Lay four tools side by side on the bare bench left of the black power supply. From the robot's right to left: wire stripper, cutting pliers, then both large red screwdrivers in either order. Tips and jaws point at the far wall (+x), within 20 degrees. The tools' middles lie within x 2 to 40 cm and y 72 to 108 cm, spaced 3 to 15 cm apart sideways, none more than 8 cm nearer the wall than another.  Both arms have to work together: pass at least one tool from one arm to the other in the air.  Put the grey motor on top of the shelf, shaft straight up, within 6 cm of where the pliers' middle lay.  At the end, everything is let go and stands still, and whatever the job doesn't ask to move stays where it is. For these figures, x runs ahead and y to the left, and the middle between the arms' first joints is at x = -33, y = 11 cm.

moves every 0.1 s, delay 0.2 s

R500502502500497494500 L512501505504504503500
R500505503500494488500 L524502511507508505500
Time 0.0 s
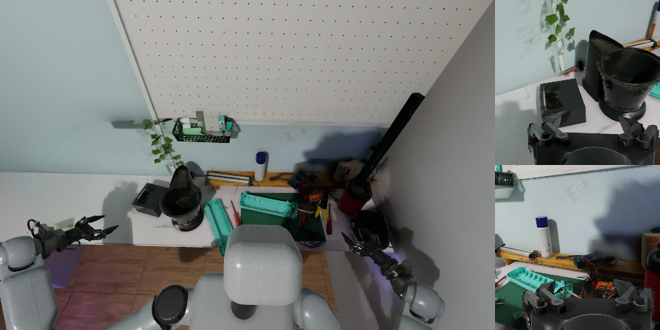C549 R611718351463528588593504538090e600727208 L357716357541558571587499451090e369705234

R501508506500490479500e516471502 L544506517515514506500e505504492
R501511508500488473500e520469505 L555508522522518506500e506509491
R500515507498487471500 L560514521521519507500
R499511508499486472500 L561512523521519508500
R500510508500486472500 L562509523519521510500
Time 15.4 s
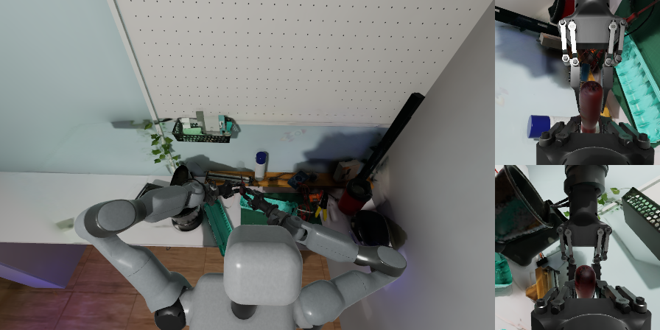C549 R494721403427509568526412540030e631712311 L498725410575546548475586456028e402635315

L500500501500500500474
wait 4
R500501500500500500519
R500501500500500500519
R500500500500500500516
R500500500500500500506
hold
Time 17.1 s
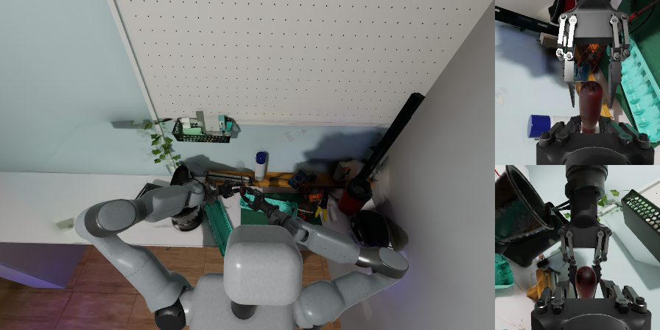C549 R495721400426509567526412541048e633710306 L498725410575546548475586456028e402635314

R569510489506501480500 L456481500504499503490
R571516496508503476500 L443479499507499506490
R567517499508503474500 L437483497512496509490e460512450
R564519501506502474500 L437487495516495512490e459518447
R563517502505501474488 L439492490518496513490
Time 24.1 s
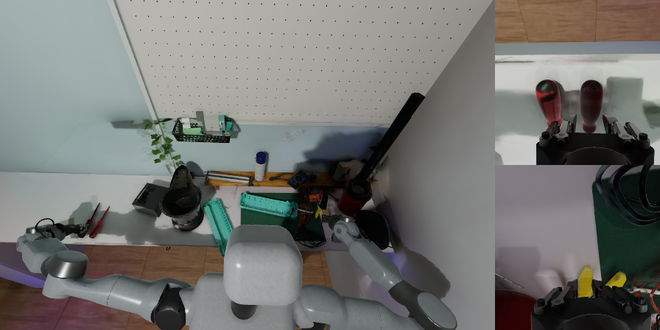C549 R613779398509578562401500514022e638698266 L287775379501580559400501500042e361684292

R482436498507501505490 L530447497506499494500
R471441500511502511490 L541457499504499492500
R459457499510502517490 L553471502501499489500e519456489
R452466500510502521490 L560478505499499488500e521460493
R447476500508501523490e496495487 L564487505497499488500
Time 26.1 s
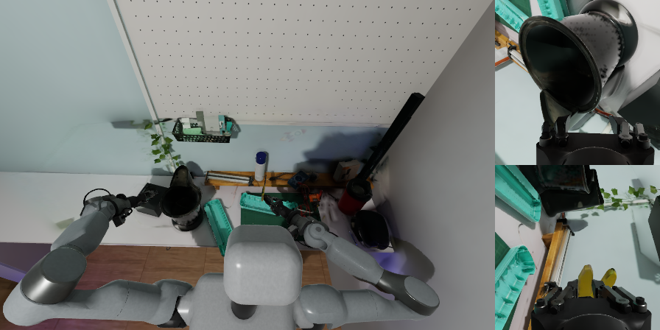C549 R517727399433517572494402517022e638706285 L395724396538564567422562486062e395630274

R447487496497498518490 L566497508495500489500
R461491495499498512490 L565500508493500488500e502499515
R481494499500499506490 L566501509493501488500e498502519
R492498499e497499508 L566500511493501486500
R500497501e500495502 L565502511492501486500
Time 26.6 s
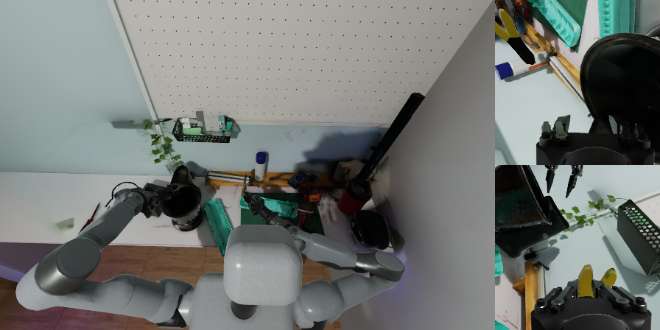C549 R494721398430499572525406522022e632718307 L427721403550559564437575479062e400627280

R501495501 L564502511492502487500
R501495501 L563501511493502487500e493511531
R501496501 L562501512492501487500e489515533
R501497500 L563502514491501485500
R501498500 L563504515491502486500
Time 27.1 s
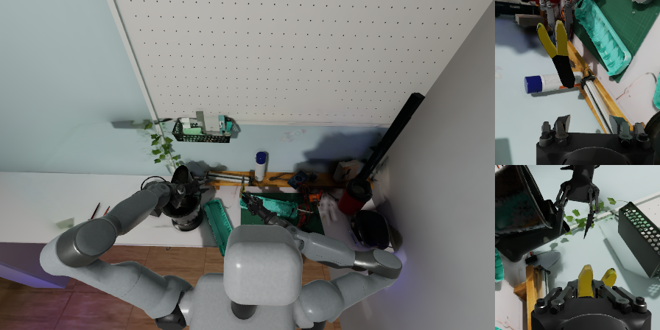C549 R493721398430499571525406523022e631718309 L460721410564552556458585469062e400629295

L546506511492502490500
L531504508495502494500e495515524
L513502505498501497500e490512511
L504499501
hold
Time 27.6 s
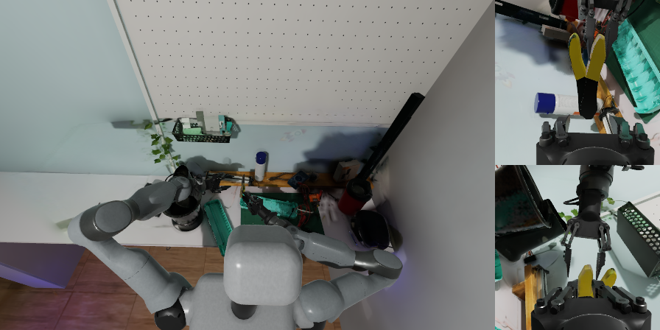C549 R493721398430498571526406523022e631718309 L483722417575546549474587459062e401634312

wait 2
L509502499
L518505499
L527509498499500501500
L529511497
L524509497e505504512
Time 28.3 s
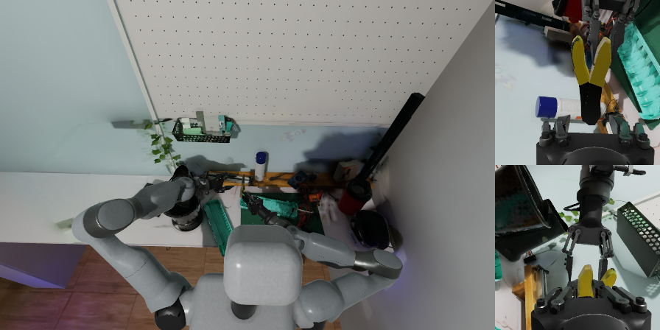C549 R493721398430498571526406523022e631717309 L488723417575545549475587458062e402635315

L516507497e500506509
L508503498499500499460
L503501499499500500460
L500501500499500500460
L500500500500500500464
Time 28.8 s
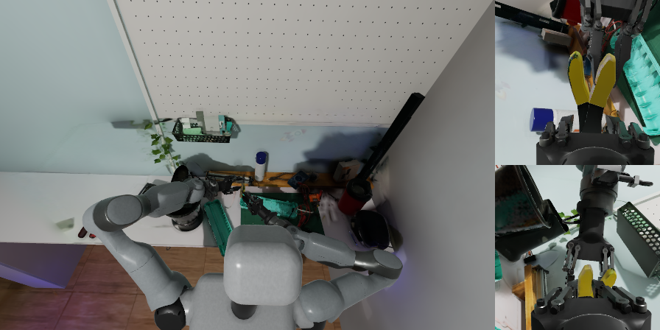C549 R493721398430498571526406522022e631717309 L497726417575545548475587458045e405636319

L500500500500500500463
L500501500500500500463
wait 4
R499500500500500500514
R499500500500500500510
R500500500500500500508
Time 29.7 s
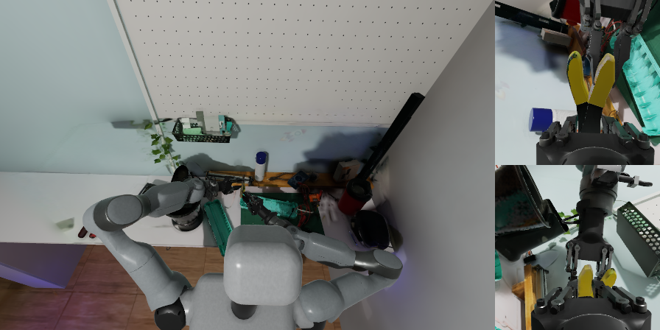C549 R493721398430498571526406522022e631717309 L497726417575545548475587457038e405636320

hold
hold
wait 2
R510501491
R520501483501499499500
R534506487506494492500 L489493500
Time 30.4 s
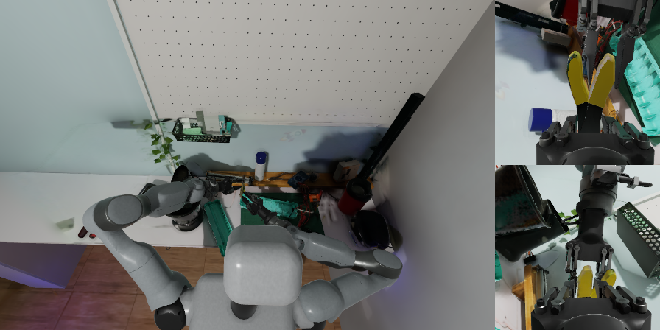C549 R494720398430498571526406522031e632717307 L497726417575545548475587457038e404636319

R546510497511491485500 L477487500
R548514519515493483500 L457481498504499504490
R538513529518493484500 L444479495507499507490
R527514532518492484500 L440483489509499510490e461506451
R522512532518492485500 L439490485511499514490e461511448
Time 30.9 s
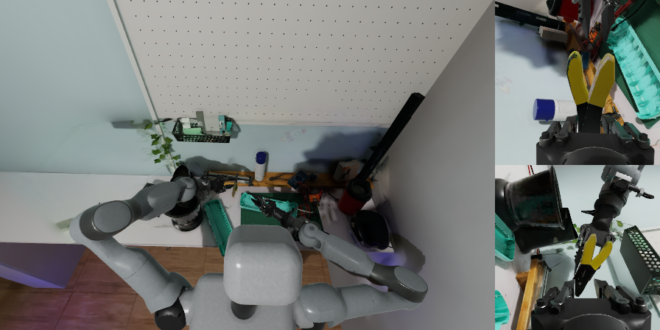C549 R508723394418499558505400505031e638709291 L484722415573547550470587460038e399635310

R519510531519491486500 L442494481513500516490
R518510530519490485500 L442496479514500517490
R517510530519490485493 L441498479513499517490
R517507530519491486493 L441499479513499518490e481517444
R517508528518491485495 L441498480512500518490e483520446
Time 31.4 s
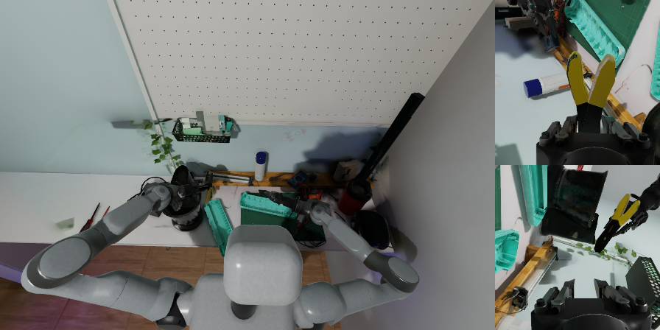C549 R517729407409505541480407468030e635711299 L453719406557555561444581479038e385638283

R517507527517490484500 L442498481511500516490
R517504527517490483500 L440500484509500515490
R517502527516490483500e487485533 L439504485507500515490
R516500525515490482500e487478532 L437507489505499514490
R517500524514490480500 L436509491504499513490
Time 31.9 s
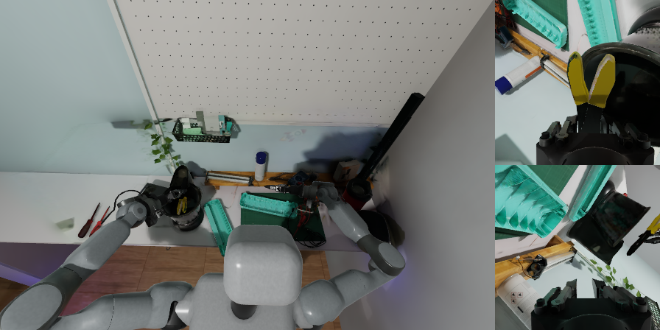C549 R525734419406522527466432435025e630711313 L422719396539558571420560495038e382644259

R517496522513490480500 L435513494502499512490e497508488
R517497521512490479500 L435515496501499511490e496507495
R516496520512490478500 L437517498500500511490
R515494519511490478500e479460525 L437520499499499511490
R515494519510489478500e476458524 L437522501498499511490
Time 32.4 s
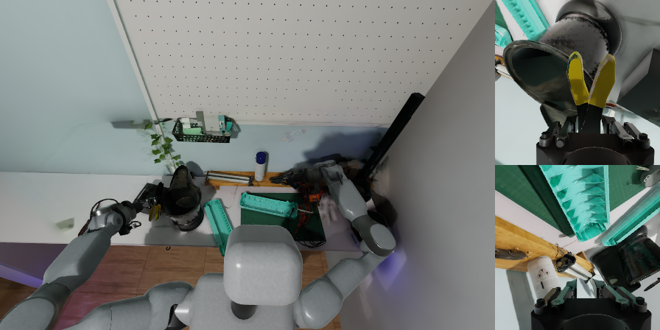C549 R535737428415550518461465415025e622700327 L391726391526563573408539498038e382647252

R518496520511489477500 L438523501498500511490
R518501524511489478500 L437523502499500511490
R520508525510488479500 L437525501499500511490
R521525529508490482500 L441530500498500511490e491506524
R521540533507492486500e467497527 L444535500498500510490e490507527
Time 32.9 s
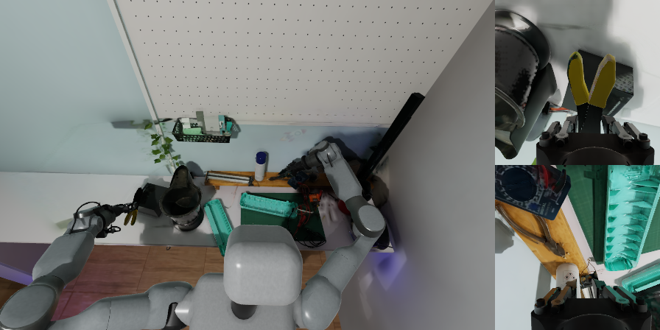C549 R545737438438577515473497404025e610685339 L360738390513569571402519499038e377650259

R514541523502496492500e475503521 L454546499496500509490
R509532514499500496500 L461553499495500508490
R502515507 L476558500496500505490
R500507502 L485560501496499503490
L495543500497500501490e491517519
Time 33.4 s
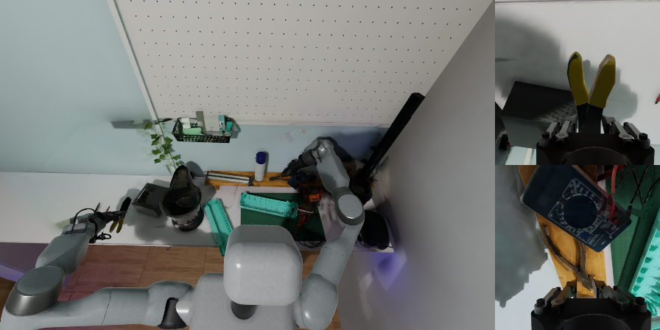C549 R552752449450585516483509402025e599684348 L337761390502575566400503500038e370657271

L498524501e496508514
L497508502
L498503501
L498499501
L499499501
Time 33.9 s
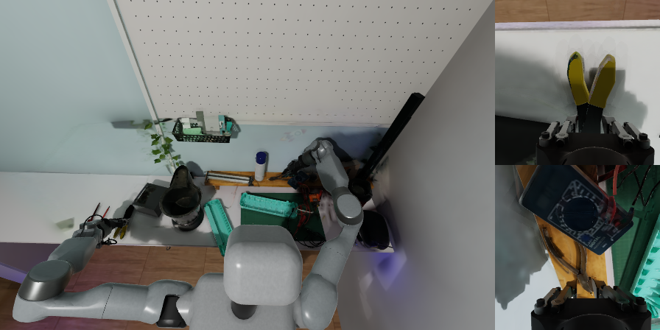C549 R552753450450585516483509402025e598685348 L335777389501577564400502500038e366665277

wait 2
R503507500 L500501501
R505514500500499500500 L500503501
R505522500 L500506500
R503525500 L499508500
R501520499 L499507500
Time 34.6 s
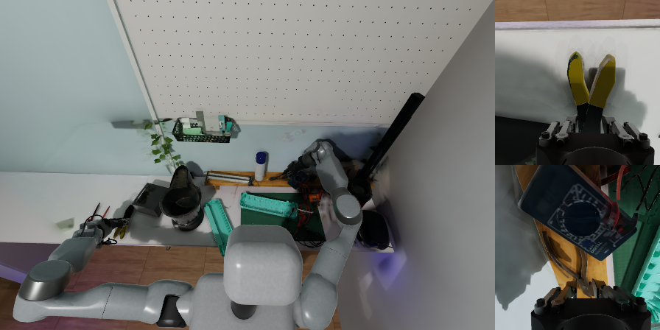C549 R553756450449585516484509402025e598687349 L335778390501577564400501500038e365666277

R501514498 L500505500
R500506499500500501474 L500503500499500500516
R500504498500500500475e500496500 L500503499499500500516
R501503498500500500485e499495500 L500502499499500500514
R502502498499500499492 L500503498499500500505
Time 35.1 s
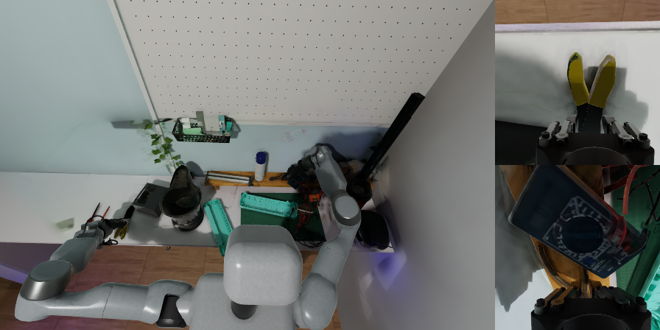C549 R553763450449584516484509402012e598690349 L334779390501577564400501500044e365667278

R501502498499500499492 L500502499
R501502498499500499492 L500502499
R501502499 L500502499
R501502499 L500502499
R501502499 L500502499
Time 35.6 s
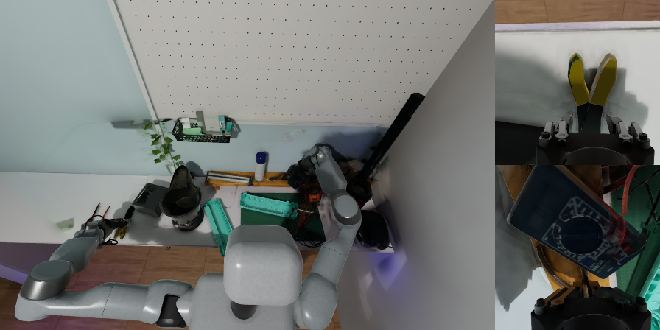C549 R553763450449584516483509402009e598688349 L334780390501577564400501500052e365666278

R501502499 L501502499
R501502499 L501501499
R501501499 L500501499
R501502499
R501502499
R501501499
R499488497 L500487498501500500500
R498474494 L501474497
R497453485501502501492 L506451498503499499500
R497438477502505501492 L512436499505499497500
R493447461502512505492e545466446 L527438500503499494500e526458487
R486462449501517510492e555481432 L539445502501499491500e527462490
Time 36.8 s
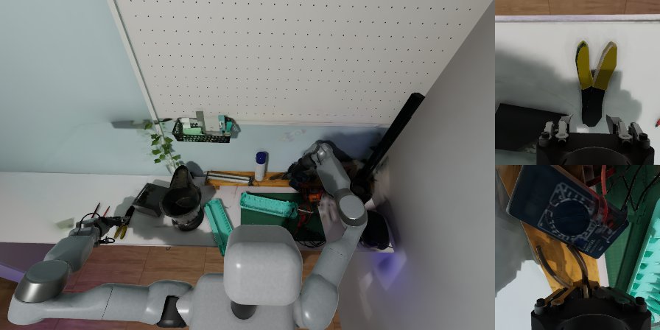C549 R552753445451586515481507402009e603683344 L336767388502576565400503499053e369659275

R482478449495516516492 L552455505500499489500
R478482464492514521492 L556460507500498488500
R476487479489512523492 L561465508499499487500
R475491486488511524492 L561466509499499486500
R476494492488511524492e507510493 L561467509499499486516
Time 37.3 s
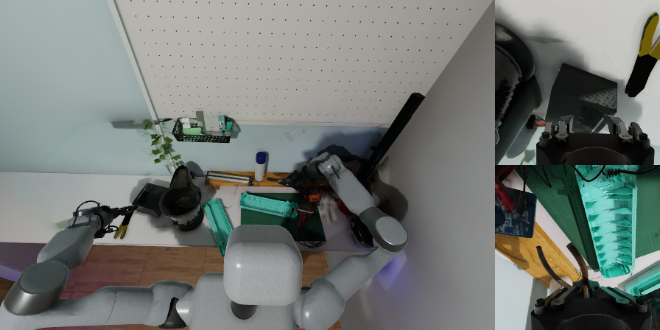C549 R544739425437574523455490411009e622679322 L359744390514575565403523494053e380643269

R475495493487510524492e505507495 L561467508500498487516e516485495
R476496493487511521492 L563470508499498487511e517484498
R474494492486512521492 L564475507498499486500
R473492489484512520492 L564480509497499486500
R474492489483513518492e507503488 L564483509497498486500
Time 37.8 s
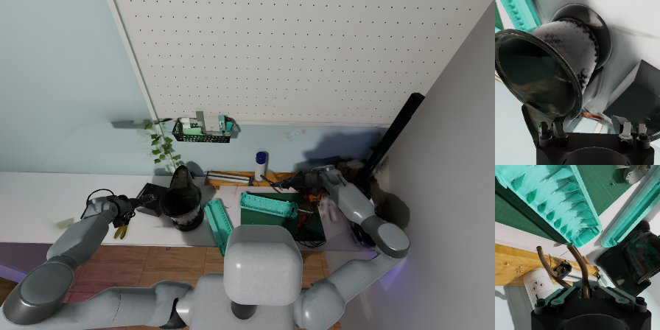C549 R530737421416549523451450429009e626686319 L391729394531570564413548489068e387637267

R475489488482513517492e506498488 L566487510496499486500
R477488487481512515492 L567492510495499485500
R480485489480511514492 L566496511494499485500
R481485489479510514492 L566499511494499485500
R483485490478509514492 L566500512494499485500e497504529
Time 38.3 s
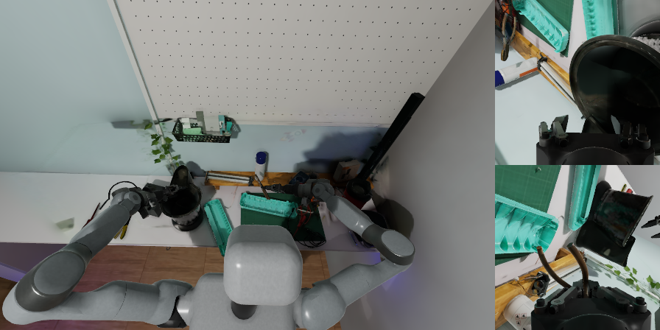C549 R518734415411533530457417465009e629688314 L424723400548564561432570480068e391633275

R483485491478509513492 L566500511494499485500e493509531
R484485492478509512492 L567498512494499483500
R483484490477508513492 L567500512493500483500
R483484491477508513492 L566503513492500485500
R483485491478508512492 L565503516491501485500e502516548
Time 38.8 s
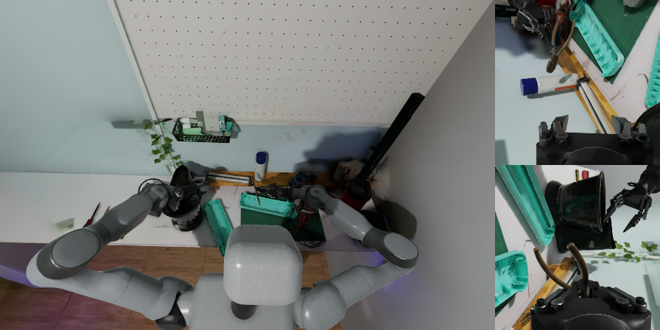C549 R510729410410527534476404511009e630687311 L458722407564553555457585469068e390635291

R481484489478508512492 L549503513493501489500e498517538
R479484488477508512492 L531502510495500493500
R477483487478509512492 L515499506498500497500
R475483486479510512492 L505498503
R479485487485507509492 L500498502
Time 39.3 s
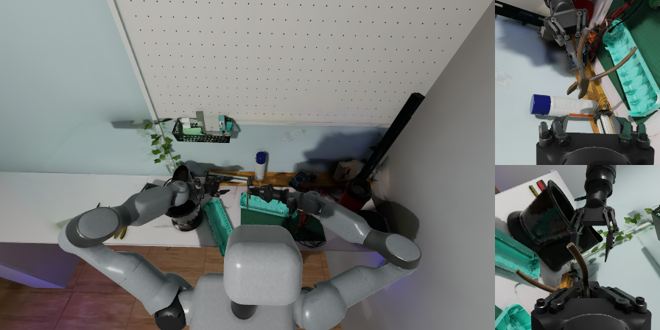C549 R501724406411524538501416554009e630685310 L482725413575545548475587458068e392640309

R484488490491505507492 L501498502
R492491497496503504492 L501498502
R496494498 L501498501
R499495501
R500495502
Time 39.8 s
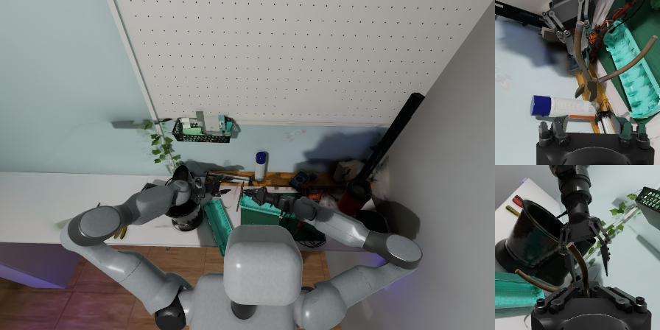C549 R494721401412522543516430570009e630684310 L483725413575545548475587458068e392640310

R500495502
R500495502
R500496502
R500498501
hold
hold
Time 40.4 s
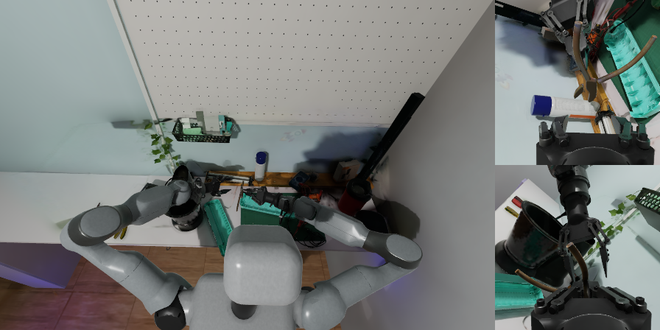C549 R494720401412522543517430570009e630684311 L483724413575545549475587458068e393640311

hold
L508502498
L517504496
L526508492501501500500
L529509491
L524509492
L516506494e501505509
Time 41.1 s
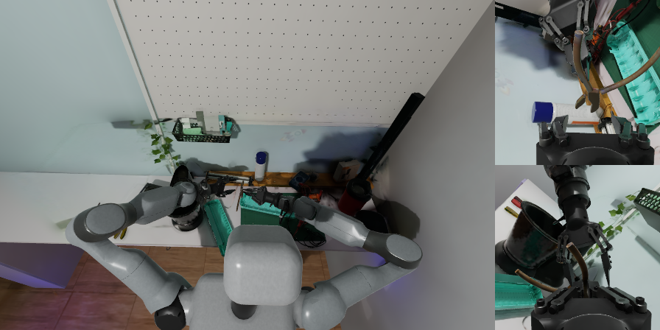C549 R494720401412522543517430570009e630684311 L490725412575544550475588459068e395639313

L507504497500501500460e496506505
L502502498500501500460
L500501500499500500460
L499503499499500500462
L499502499500500500471
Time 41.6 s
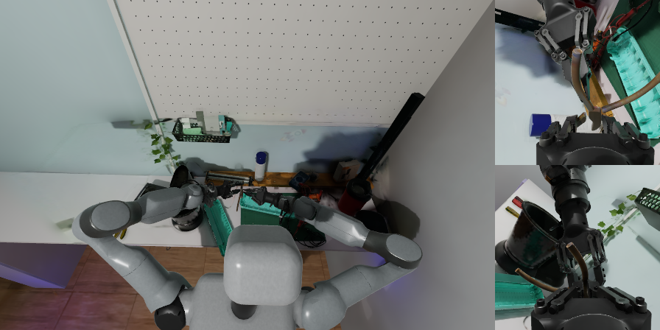C549 R493720401412522543516430570009e630684311 L496726411575544549475588460034e397640316

L500502499500500500478
L500501499499500500478
L500501499499500500478
hold
hold
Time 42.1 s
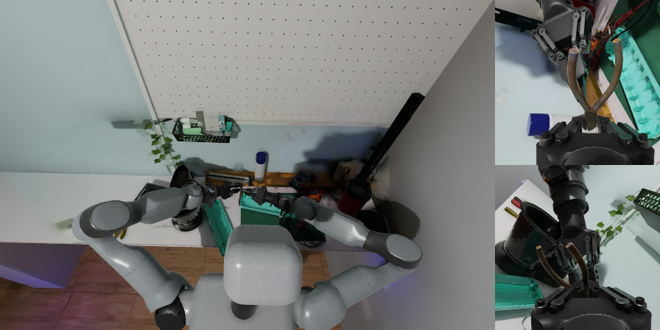C549 R493720401412522543517430570009e630684311 L496727411575544549475588459024e397640316

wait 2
R500500500500500500514
R500500500500500500512
R500500500500500500509
L500499502
L500499502
L499498501
